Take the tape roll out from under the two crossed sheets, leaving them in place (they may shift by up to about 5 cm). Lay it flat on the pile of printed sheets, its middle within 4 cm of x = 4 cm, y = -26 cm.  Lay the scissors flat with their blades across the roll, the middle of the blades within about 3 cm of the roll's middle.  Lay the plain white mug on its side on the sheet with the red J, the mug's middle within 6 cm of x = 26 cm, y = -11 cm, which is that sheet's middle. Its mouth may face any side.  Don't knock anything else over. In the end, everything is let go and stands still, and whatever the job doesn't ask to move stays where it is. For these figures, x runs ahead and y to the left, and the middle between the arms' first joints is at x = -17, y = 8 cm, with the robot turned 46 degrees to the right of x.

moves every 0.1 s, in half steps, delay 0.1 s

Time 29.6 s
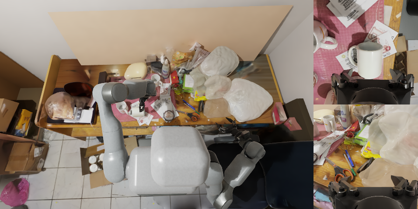C570 R610791322465559573590501543090e581771197 L458795348477596486506487401088e441657318

hold
R494502506500498500500e504500502
R477510523498492501500e513502513
R453522545498484501500e530506528
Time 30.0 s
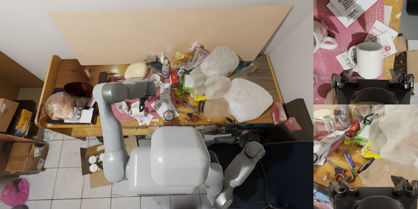C570 R609792323464559573590501544090e582771198 L458795348476596486506487401088e441657318

R430530565498476501500e543506541
R409540574494468499500e554504553
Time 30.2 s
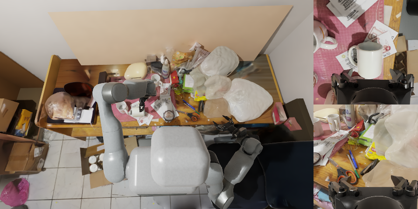C570 R604795328460559570587502549090e585771201 L458795348476596486506487401088e441657318

R397548572492464495500e562502562
R391552567491462494500e565496567
